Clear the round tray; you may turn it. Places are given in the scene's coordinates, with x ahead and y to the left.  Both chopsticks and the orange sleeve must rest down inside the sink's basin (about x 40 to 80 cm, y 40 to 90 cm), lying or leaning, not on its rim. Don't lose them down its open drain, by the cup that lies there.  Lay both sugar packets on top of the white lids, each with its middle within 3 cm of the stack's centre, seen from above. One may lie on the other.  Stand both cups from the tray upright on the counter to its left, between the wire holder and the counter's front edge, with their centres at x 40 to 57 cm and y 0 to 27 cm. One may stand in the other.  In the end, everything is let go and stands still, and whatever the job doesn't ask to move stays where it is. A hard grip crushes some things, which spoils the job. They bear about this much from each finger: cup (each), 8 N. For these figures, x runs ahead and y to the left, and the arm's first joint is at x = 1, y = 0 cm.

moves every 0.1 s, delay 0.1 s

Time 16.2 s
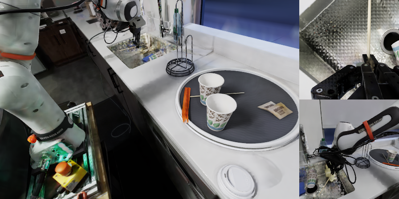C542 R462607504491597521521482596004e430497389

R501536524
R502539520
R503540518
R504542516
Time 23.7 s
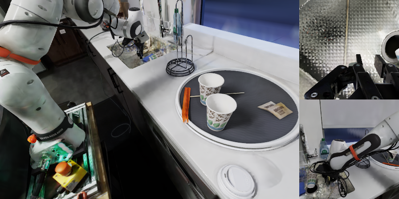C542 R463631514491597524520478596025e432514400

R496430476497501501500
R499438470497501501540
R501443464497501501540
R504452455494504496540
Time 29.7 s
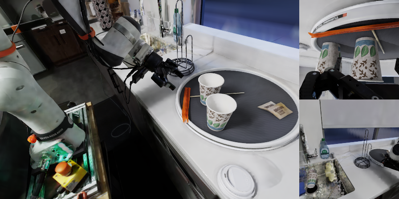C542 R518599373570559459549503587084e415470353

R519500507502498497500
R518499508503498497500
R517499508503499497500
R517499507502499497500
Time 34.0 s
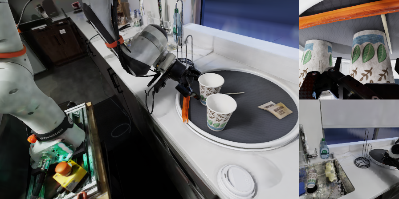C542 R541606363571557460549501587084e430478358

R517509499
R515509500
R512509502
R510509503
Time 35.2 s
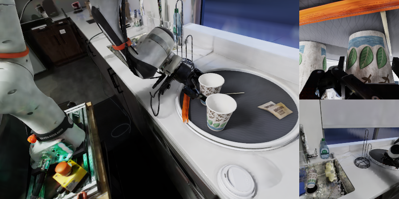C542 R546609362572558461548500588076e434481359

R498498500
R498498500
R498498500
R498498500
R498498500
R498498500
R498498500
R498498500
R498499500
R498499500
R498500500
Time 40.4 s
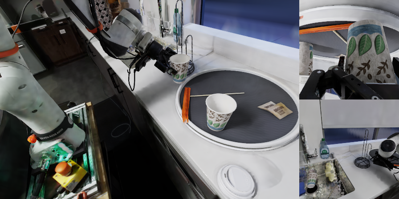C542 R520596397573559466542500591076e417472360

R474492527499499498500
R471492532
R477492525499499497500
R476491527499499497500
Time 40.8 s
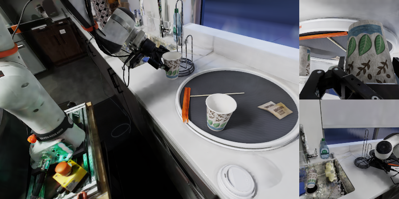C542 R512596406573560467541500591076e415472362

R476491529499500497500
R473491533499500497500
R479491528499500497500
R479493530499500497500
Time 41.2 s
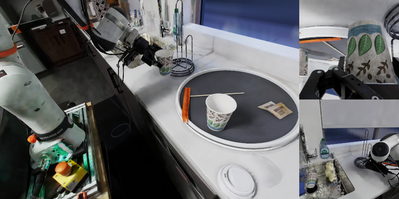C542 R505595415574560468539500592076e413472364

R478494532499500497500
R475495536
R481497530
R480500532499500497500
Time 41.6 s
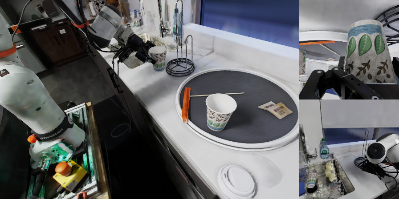C542 R497594424574560470538500593076e411472366

R480503534
R478504535499500497500
R483518529
R489528521499501497500
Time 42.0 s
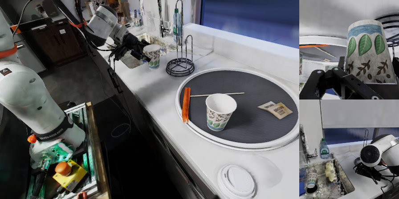C542 R491594433575560471535500594076e411474370

R495535512500503497500
R500530509500503497500
R502525508500502496500
R503519509501501495500
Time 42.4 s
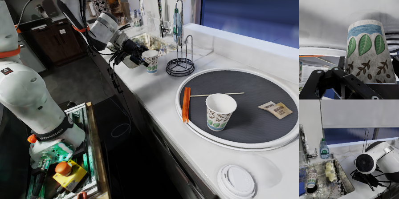C542 R487604435574561470536502593076e413478376

R504515509501501495500
R504510509501500495500
R504508509501500495500
R504507508501500494500
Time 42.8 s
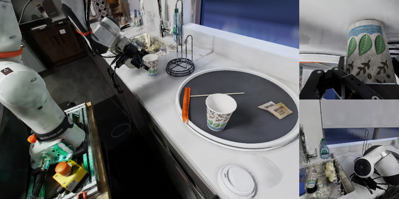C542 R487609435573561469537503593076e415480379

R504508508501500494500
R504509508501500494500
R504509508501500495500
R504506508501500495500
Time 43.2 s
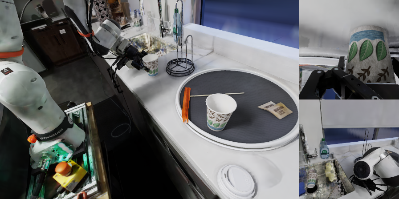C542 R487612435573561469537503593076e416482381

R504503508501499495500
R504500508501499494500
R504499507502499494500
R504498507502500495500
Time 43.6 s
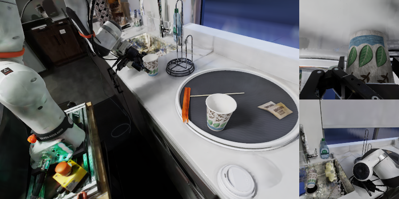C542 R487613435573561469537503593076e417483382

R504498507501500495500
R503499505501500496500
R502499504500500497500
R501500502
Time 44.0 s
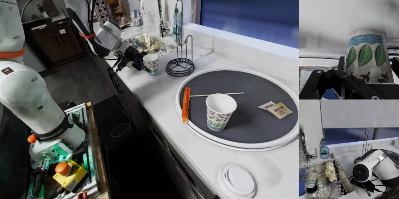C542 R488613437575559470537501593076e417483382

hold
hold
hold
hold
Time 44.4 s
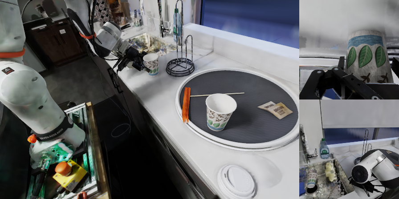C542 R488613437576558469537500593076e417484383

hold
hold
R500500499500500500508
R500500499500500500508
R500500499500500500507
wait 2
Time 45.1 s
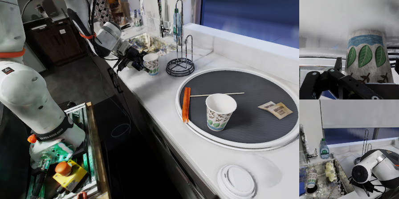C542 R488613437576557469537500593084e417484383

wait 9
R492500502
R485500505
R476498509
R469497512
R463489513
R461482512
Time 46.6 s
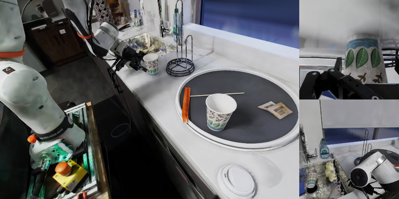C542 R483613440577557471536500593084e415484384

R469461508
R479442505
R487428499
R491423494
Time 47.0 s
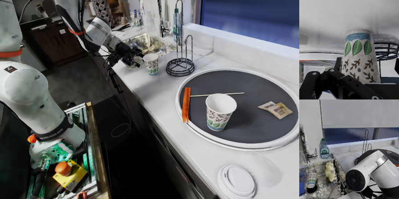C542 R476604444577556470537499593084e410480381

R495432481499500503500
R497443471499500503500
R502463458498501503500
R506478450498502504500
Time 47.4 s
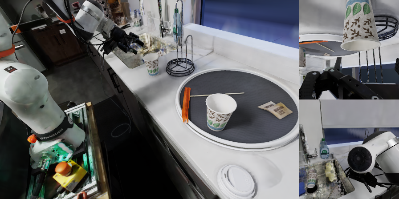C542 R477584441578555470537497593084e405473370

R507489451498502504500
R508496452499502505500
R509499454500501505500
R511500453501500504500
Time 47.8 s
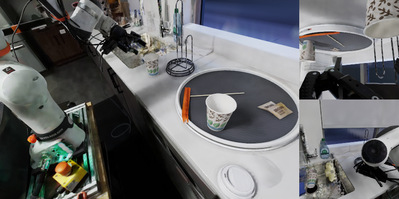C542 R480580427577555466541499591084e402469361

R508499467501499504500
R509498466501498503500
R510497465501498503500
R513498459501499503500
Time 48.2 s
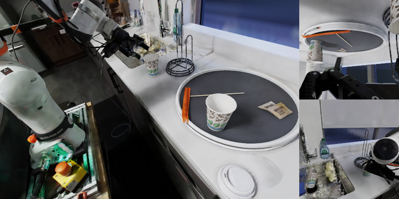C542 R484581416575556464543500590084e400467355

R509497468501498503500
R510497467501498502500
R510497466501498502500
R512498460
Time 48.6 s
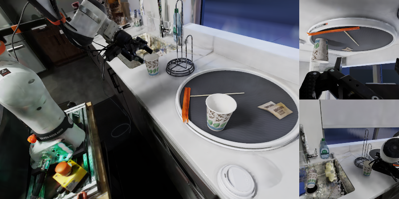C542 R488581405575556463544500590084e398466349

R509498469501499503500
R509498467501499503500
R510497466
R513498460501499502500
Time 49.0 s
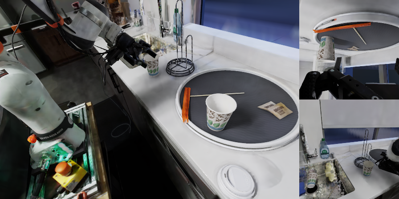C542 R492582394574556462545500589084e396465345

R509498469
R509498468502499502500
R510498466502499502500
R513498460501499502500
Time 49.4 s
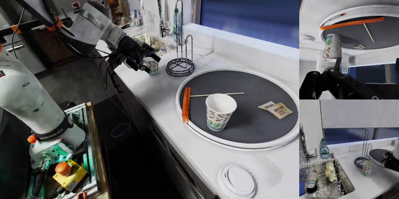C542 R496582384574555461547500588084e395465340

R509498469501499503500
R510500469502499503500
R512501468502499502500
R515503464
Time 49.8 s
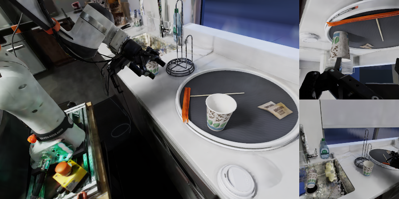C542 R500582373573556460548500588084e394465337

R518507461
R520511462
R520513465502500502500
R522519469
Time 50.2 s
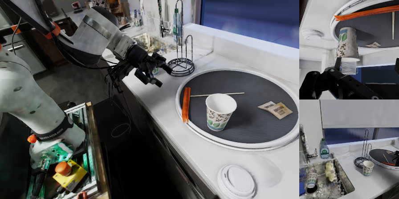C542 R506584361573556460548501588084e395465335

R524524472
R527526476
R523521484
R522520489502500502500
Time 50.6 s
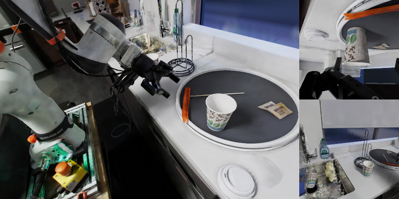C542 R512589351572556459548501588084e399465337

R520519493503499501500
R519518494503499501500
R518517493503500502500
R516515494502500502500
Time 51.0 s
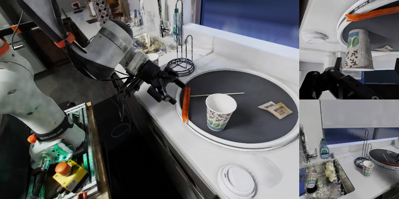C542 R516593347573555459548501588084e406466340

R514513496502500502500
R512512498502499502500
R511511498503499502500
R511510497503499502500
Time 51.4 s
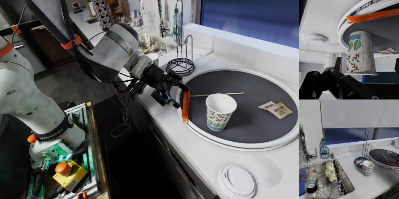C542 R519596345572556459549502587084e410467342

R511510497503499502500
R509508498503500501500
R507506500
R505505502
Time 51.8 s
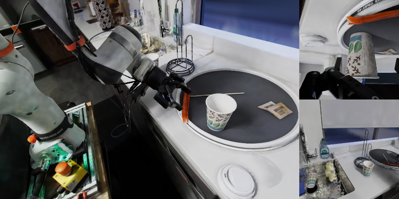C542 R520598344572556459549501587084e412468343

R505504502
R505503502
R504503502
R504502501
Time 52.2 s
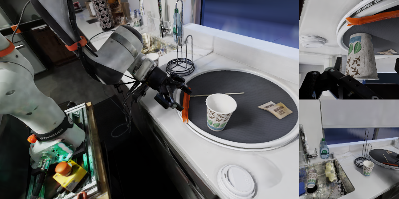C542 R521598344572556460549500587084e413468343

R502502501
hold
hold
hold
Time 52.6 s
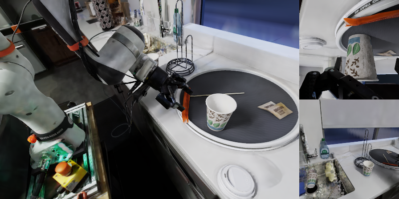C542 R522599344572557461548500587084e414468344

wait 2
R511507494
R522515487
R521516487
R527521484
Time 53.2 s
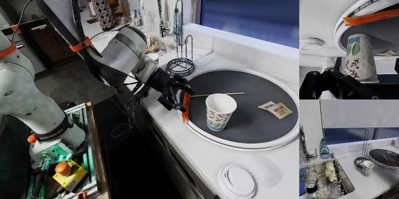C542 R524600343572557461548499588084e416469345

R530523484
R526519488
R526516488
R525512489
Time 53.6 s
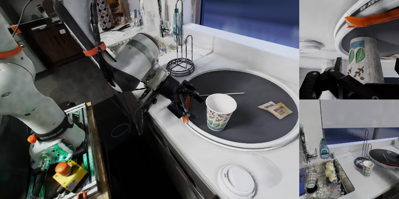C542 R531606338572557461548500588084e425473347

R520508492
R519505492
R517502493
R516501494e510505494
